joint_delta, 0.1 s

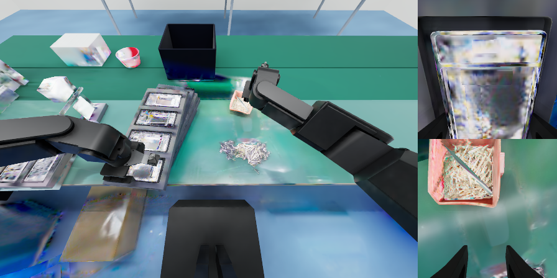R joints -48 22 61 -88 -33 -69 85, 636 -166 166, 39 -12 -91, -30 -95 -1, 34. L joints 63 -66 -96 123 53 -31 -69, 346 260 154, -3 0 -100, -100 9 3, 73. Torso joints 60. Base. Camera 217 23 573, 49 0 -87, 0 -100 0

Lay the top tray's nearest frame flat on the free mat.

R500500500500500500500501 L521494503513533494479490
